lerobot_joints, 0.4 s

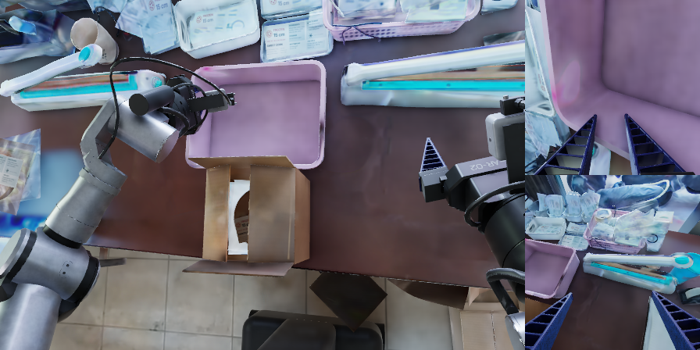R joints -18 -47 -28 -131 -59 92 -83, 438 -328 344, 77 19 -61, 25 -97 1, 103. L joints -59 28 -39 -54 35 59 139, 592 180 70, 47 -4 -88, -88 -12 -47, 37. Camera 298 -198 900, 14 25 -96, 5 -97 -25
{"right_j1.pos": -17.7, "right_j2.pos": -46.7, "right_j3.pos": -28.1, "right_j4.pos": -130.6, "right_j5.pos": -58.9, "right_j6.pos": 91.7, "right_j7.pos": -82.6, "right_grip.pos": 100, "left_j1.pos": -58.7, "left_j2.pos": 27.6, "left_j3.pos": -38.7, "left_j4.pos": -54.0, "left_j5.pos": 34.7, "left_j6.pos": 59.2, "left_j7.pos": 139.2, "left_grip.pos": 35}

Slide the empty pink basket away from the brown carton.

{"right_j1.pos": -17.7, "right_j2.pos": -46.7, "right_j3.pos": -28.1, "right_j4.pos": -130.6, "right_j5.pos": -58.9, "right_j6.pos": 91.7, "right_j7.pos": -82.6, "right_grip.pos": 100, "left_j1.pos": -51.6, "left_j2.pos": 40.7, "left_j3.pos": -38.7, "left_j4.pos": -65.3, "left_j5.pos": 40.5, "left_j6.pos": 62.9, "left_j7.pos": 132.4, "left_grip.pos": 35}
